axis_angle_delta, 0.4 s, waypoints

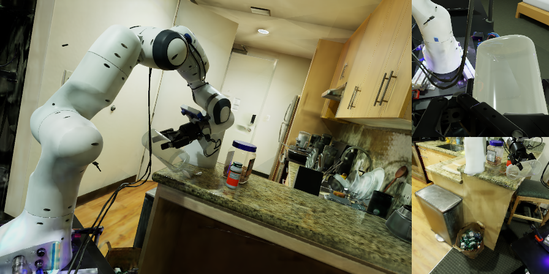R 366 136 120, -88 14 -46, 16 99 0, 82. Camera -211 -669 341, 71 69 -15, 70 -66 26

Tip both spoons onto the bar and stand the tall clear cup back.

position: 0.6 -0.1 0.1; rotation: 0.10 0.43 -0.90 0.9; gripper: 4.2
